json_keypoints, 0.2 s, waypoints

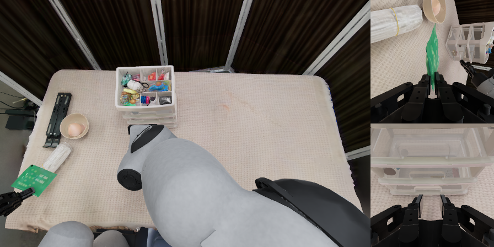R 434 129 97, 65 4 -76, 7 -100 0, 28. L 185 509 151, 60 -61 -51, 34 -39 86, 7. Camera 176 -26 847, 37 3 -93, 4 -100 -1
{"right": {"points": [356.1, 124.2, 188.4, 432.0, 152.9, 96.8, 435.1, 105.3, 96.9]}, "left": {"points": [112.4, 582.9, 212.5, 189.1, 504.3, 162.4, 180.0, 514.7, 139.4]}}

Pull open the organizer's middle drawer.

{"right": {"points": [374.9, 131.9, 185.1, 449.7, 161.3, 92.8, 453.3, 113.5, 93.0]}, "left": {"points": [214.2, 609.2, 234.0, 277.2, 518.7, 185.5, 270.8, 526.1, 167.6]}}
